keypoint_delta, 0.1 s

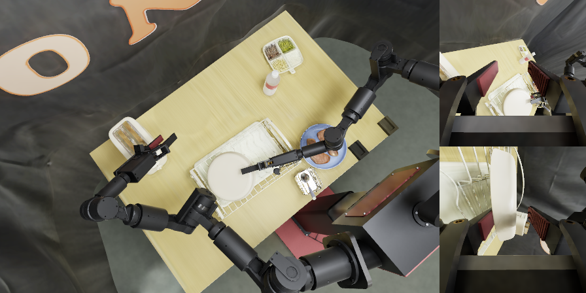R 89 1313 179, -91 35 -24, -30 -93 -21, 58. L -200 1097 263, 46 55 69, 80 -59 -5, 58. Camera 1475, -1 98 21, 100 1 0

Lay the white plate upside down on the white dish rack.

R504506502509514503498509502 L500500500503497500496503500
